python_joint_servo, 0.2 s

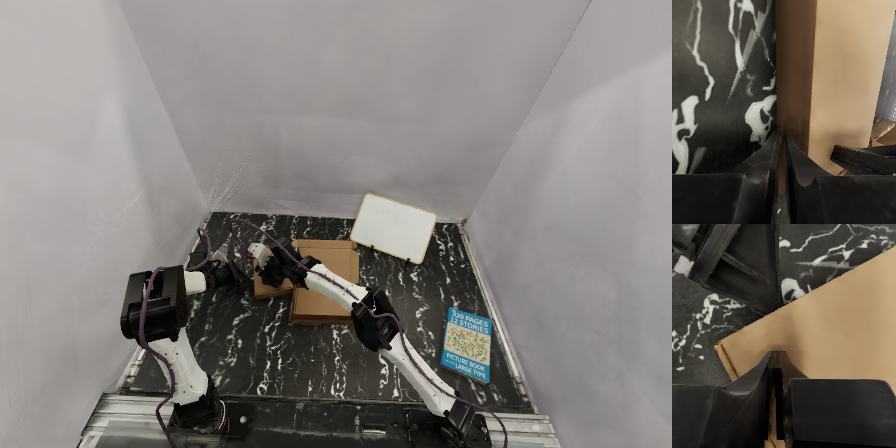R joints 50 156 139 -22 -20 -16, 394 248 52, 20 79 -58, 97 -24 1, 3. L joints 17 112 53 4 40 -24, 404 304 20, 62 -48 -62, 19 -68 71, 1. Camera -104 6 887, 68 0 -73, 3 -100 3
right.servo_j([0.875, 2.721, 2.433, -0.381, -0.357, -0.272])
right.gripper.move(0.003)
left.servo_j([0.298, 1.950, 0.925, 0.077, 0.692, -0.424])
left.gripper.move(0.001)

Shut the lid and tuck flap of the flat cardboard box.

right.servo_j([0.874, 2.726, 2.427, -0.407, -0.360, -0.270])
right.gripper.move(0.001)
left.servo_j([0.326, 1.936, 0.936, 0.011, 0.693, -0.376])
left.gripper.move(0.016)
